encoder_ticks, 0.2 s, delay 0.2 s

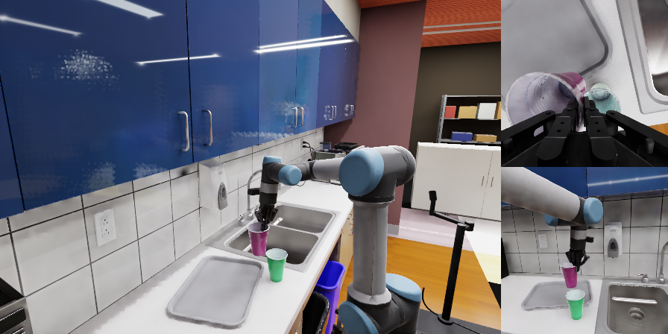R joints -213 -85 99 -102 -82 -16, 517 -131 230, 4 14 -99, -28 -95 -14, 6. Camera 44 898 746, 45 -86 -22, -88 -47 0
-371,1082,3178,890,1114,1862,6

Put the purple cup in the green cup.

-463,1001,3248,909,1109,1770,5
